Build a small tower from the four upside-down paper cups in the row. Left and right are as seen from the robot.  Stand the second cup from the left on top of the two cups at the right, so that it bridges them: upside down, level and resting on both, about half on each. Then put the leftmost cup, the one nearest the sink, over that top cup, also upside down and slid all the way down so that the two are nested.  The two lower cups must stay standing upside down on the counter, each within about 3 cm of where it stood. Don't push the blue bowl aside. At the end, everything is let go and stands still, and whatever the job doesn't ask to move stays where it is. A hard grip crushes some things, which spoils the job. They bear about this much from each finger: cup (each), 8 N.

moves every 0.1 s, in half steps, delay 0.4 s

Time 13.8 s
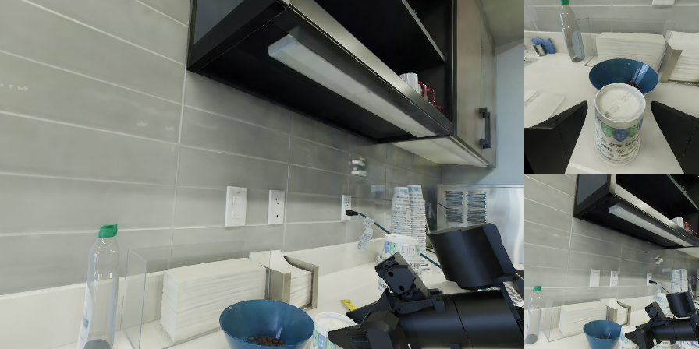C495 R530547347424535554558501581074

R496508502
R498504502
R496506502500500500495
R496506502500500500495
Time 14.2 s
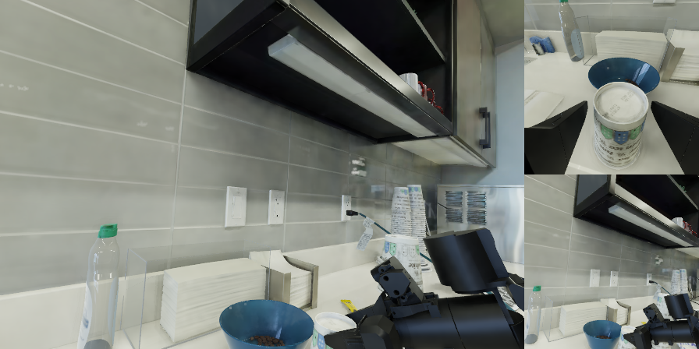C495 R529548348424535554558501581074

R496506502
R496508502
R496506502
R496506502
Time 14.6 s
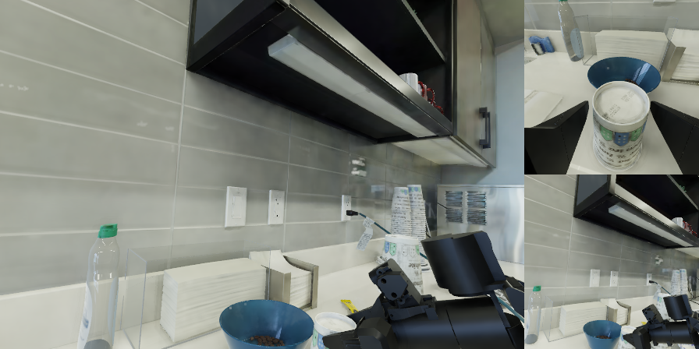C495 R529549348424535555558501581068

R498504502500500500495
R498502500500500500495
R500500500500500500495
R500500500500500500495
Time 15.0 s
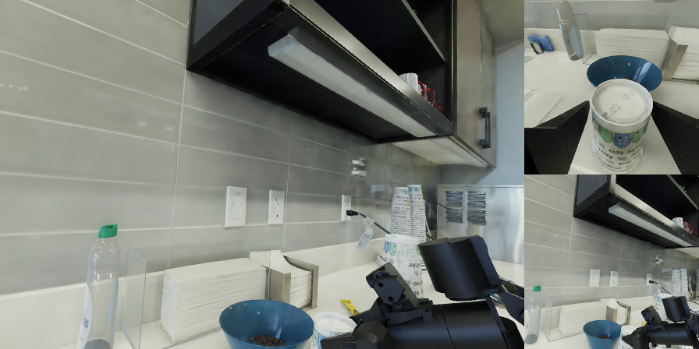C495 R528550349424535555558501581070

R500500500500500500495
R500500500500500500495
R500500500500500500495
R500500500500500500495
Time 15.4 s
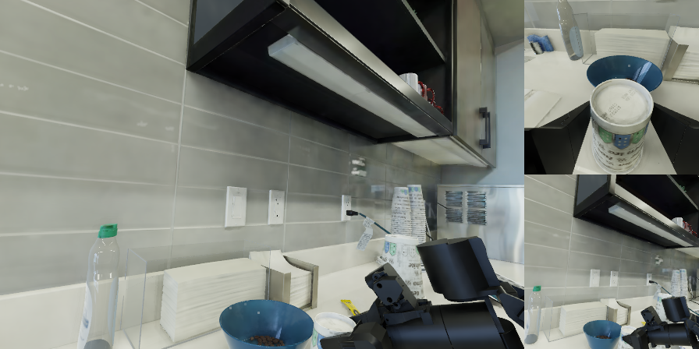C495 R528550349424535555558501581061

R500500500500500500509
hold
hold
hold
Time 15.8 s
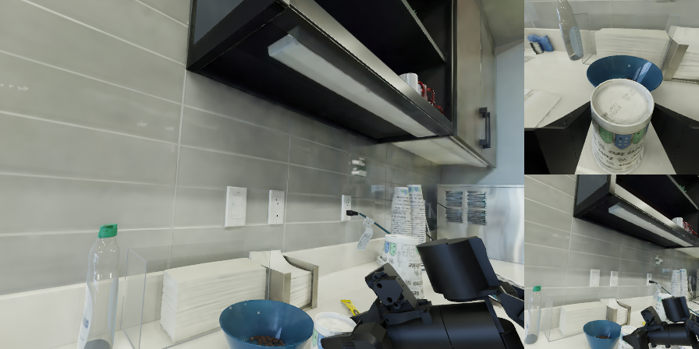C495 R528550349424535555558501581060

R502490498
R504478498
R503468496
R503468496
R504482498
